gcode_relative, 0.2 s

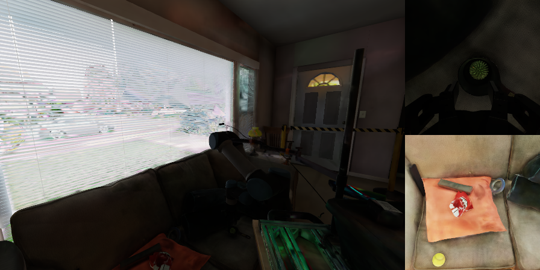R 276 60 109, -1 0 -100, -82 -57 1, 44. Camera -258 950 905, 65 -74 -17, -75 -66 -1

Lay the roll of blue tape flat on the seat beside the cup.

G91 G1 X16.6 Y21.5 Z32.8 A-3.0 B0.9 C-1.5 S44.2
